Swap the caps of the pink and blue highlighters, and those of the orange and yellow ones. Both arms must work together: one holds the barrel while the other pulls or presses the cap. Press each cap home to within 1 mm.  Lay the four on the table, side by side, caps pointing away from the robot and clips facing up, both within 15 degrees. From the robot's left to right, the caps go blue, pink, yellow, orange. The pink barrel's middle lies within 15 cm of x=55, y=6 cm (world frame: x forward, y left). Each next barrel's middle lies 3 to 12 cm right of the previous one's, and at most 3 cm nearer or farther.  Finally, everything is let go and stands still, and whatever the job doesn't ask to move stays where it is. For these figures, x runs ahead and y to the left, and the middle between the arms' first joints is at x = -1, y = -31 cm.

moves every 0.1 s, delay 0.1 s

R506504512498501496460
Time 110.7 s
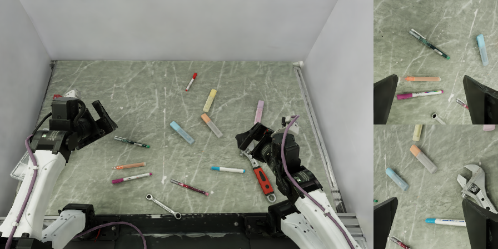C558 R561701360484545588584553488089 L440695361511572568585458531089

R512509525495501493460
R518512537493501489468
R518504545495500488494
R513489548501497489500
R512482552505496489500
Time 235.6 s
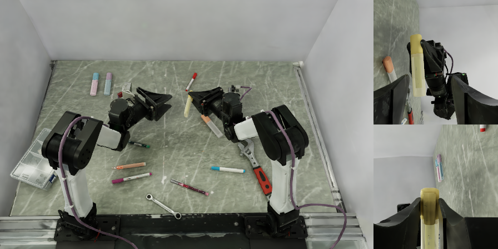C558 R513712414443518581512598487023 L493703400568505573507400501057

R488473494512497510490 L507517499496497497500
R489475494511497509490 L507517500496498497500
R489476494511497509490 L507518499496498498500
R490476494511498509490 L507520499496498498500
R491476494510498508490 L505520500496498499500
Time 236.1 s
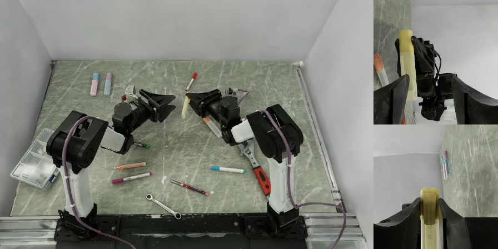C558 R510713413442513580505599488023 L496702398568501574501400500057

R493474495510498507490 L503520502496498500500
R494472497511498506490 L500521503496498501500
R495472498511499505490 L500521504496497502500
R496473498511499505490 L500521503496498502500
R496474498510499504490 L500522503496498503500
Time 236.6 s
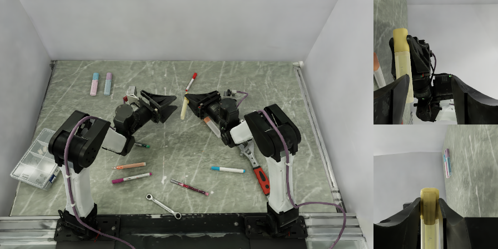C558 R509713412441511580503599488023 L497702398568499574498400500057

R496475498510499504490 L500520502496498503500
R497479498508499503490 L500512501497499502500
R498482499507499503490 L500505501
R499487499505500502490 L500502501
R500491499503500501490 L500502501
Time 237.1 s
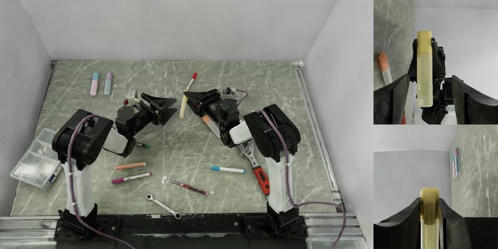C558 R508709412440504580500600495023 L497707398566503575500400504057

R500495500
R500498500
hold
R500498500
hold
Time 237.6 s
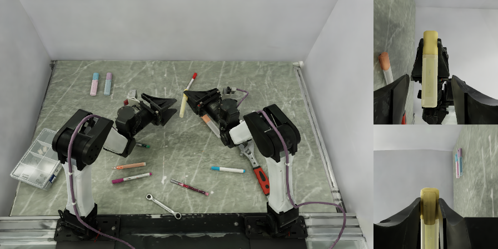C558 R508708412440502580499600497023 L497707398566504575500400505057

hold
L500498501
L500498501
L500498501
L500498501
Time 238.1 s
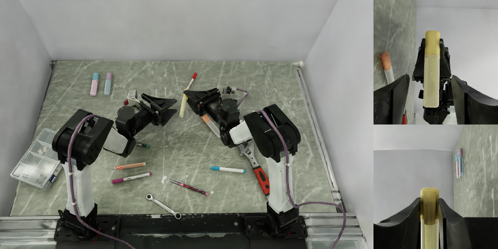C558 R508707412440502580499600497023 L497708398566504575501400505057

L500498501
R500503500 L501498500
R500503500
R500502500
L500498501
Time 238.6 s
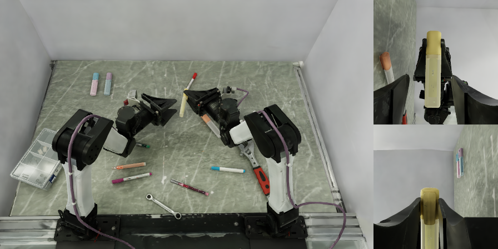C558 R508707411440502580499600497023 L497708398566504575501400505057

hold
L500498501
L507498499501500500492
L512498499502500500492
L516497498502500500493
L512499498
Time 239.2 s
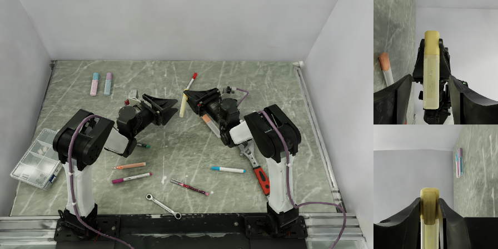C558 R508707411440502580499600496023 L499707398566504575501400504050

L509499499
L507500501
L508499501
L510499500
L511500499
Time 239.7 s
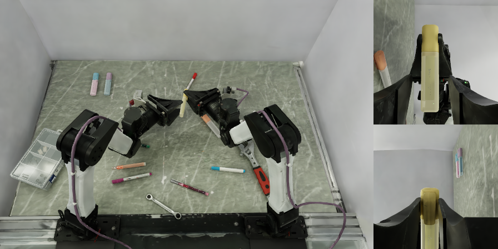C558 R508707411440502580499600497023 L503707397567503574501400503049

L509501500
L506502500
L502502501
L500502501
L500502501
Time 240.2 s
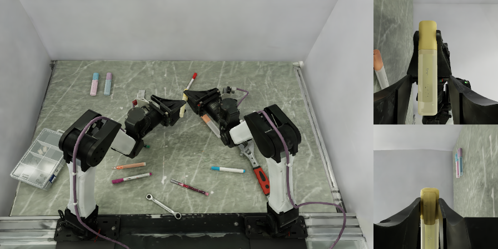C558 R508707411440502580499600497023 L505707397567502575501400503049

hold
L501502500
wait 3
L501501499500501500460
L500500500500501500460
L500500500500501500463
L500499500500500499477
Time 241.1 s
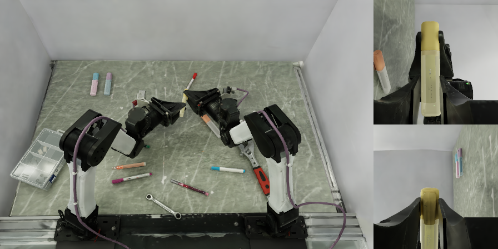C558 R508707412440502580499600497023 L505707397566503575501400503023

L499499500500500499477
L499499500500500499477
R505499504500502500490 L502500496500502500490
R509498508501505501490 L505501492500504500490
R513497512501507501490 L507502489499506500490
R516496516501509501490 L510503485499508500490
R520495519501511501490 L512504481499510500490
R522494521502513501490 L514505477498512500490
R522494521502513501490 L514505478498512500490
R525493524502515501490 L516506475498513500490
R528493526502516501490 L517506472498515500490
R530492528502517501490 L518507470498516501490
R530492528502517501490 L518507470498516501490
R532492529502518502490 L519507468497517501490
R535491531502519502490 L520508466497518501490
R537491533502521502490 L521508464497519501490
R539490534503522502490 L522509462497519501490
R538490534503521502490 L522509463497519501490
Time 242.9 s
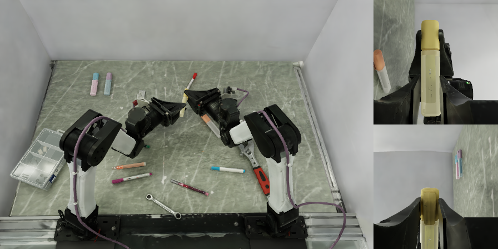C558 R509707412441502581499600497023 L506707397567503574501400503023

R536490532503520502490 L521509464497518501490
R521490520503511502490 L511509475497512501490
R509490512503506502490 L501509486497506501490
R504490508503503501490 L498509491497503501490
R503490508503502501490 L497509492497502501490
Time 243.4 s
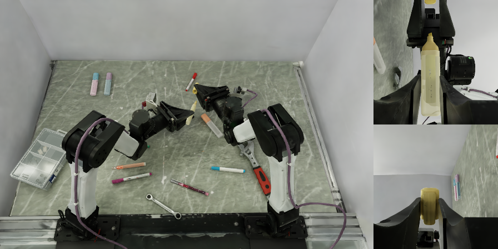C558 R518707419456502590499600497023 L513707388578503562502400503023

R502491507503502501490 L497508494497501501490
R501493505 L497505497
R501497502 L498501500
L498499501
hold
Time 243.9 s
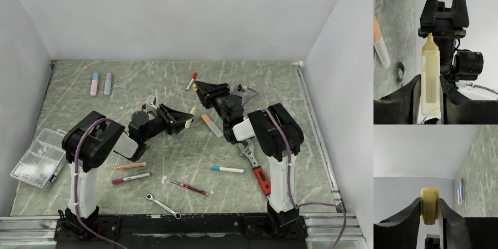C558 R519704421458500591498600499023 L513710386579505561503400505023

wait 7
L500498500
L500498500
L500498500
L500498500
L500498500
L500498500
L500498500
R506504493498498495490 L489499503502499505490
R513506486497497489490 L478500506503498510490
R513509479496496482490 L472502506504497518490
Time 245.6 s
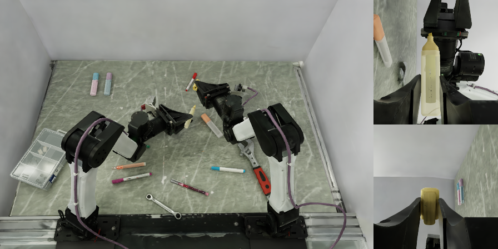C558 R519704421458500591499600500023 L511711387579508561504400507023

R511510474495495476490 L472502505505497523490
R504513473494494473490 L477508501505498527490
R501521472492493471490 L478516498503498530490
R501530471490493470490 L476524500502497532490
R500535469488493469490 L474526502501496533490
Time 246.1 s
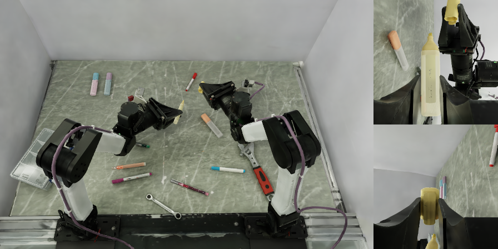C558 R524701415457509590524597502023 L501707389572521566527404501023

R499537466487493468490 L474523503502496532490
R499536465487493468490 L474518505504496532490
R501535466488494468490 L475512508505496532490
R504535468488495468490 L475508509506496531490
R506534469489495468490 L475506509506496531490
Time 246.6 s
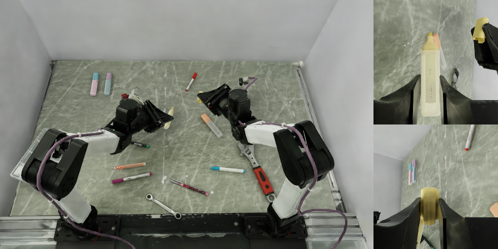C558 R523705406457529585554584499023 L491715388558543569558419503023

R506531470489496468490 L475507507506496531490
R506525472491496468490 L475507507506496532490
R506520474492496469490 L475506507506496532490
R508518474493496469490 L476505507506497531490
R510519474493497469490 L475504507506496531490
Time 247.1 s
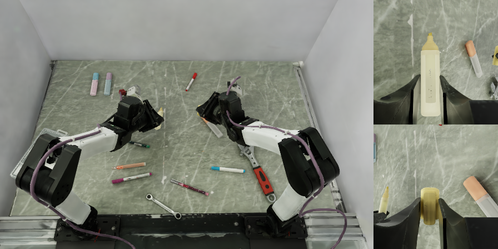C558 R523713397464549580580561498023 L482718389537557574582442503023

R510520473493497468490 L474504508506496531490
R511520473493497468490 L475503508507496531490
R511521474493497468490 L475505509507496531490
R513524474493498468490 L474508509507496531490
R514531477493499471490 L477516509506496528490
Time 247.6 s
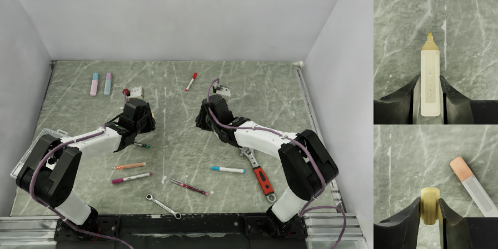C558 R522717389477561576595532503023 L473722389514561578596472505023

R515537479493499474490 L480524508504496524490
R516541482493500477490 L484528507503497520490
R515535485494501481490 L487525505502498516490
R513530488495501485490 L491520504502499512490
R512528489496502489490 L496516504502499508490
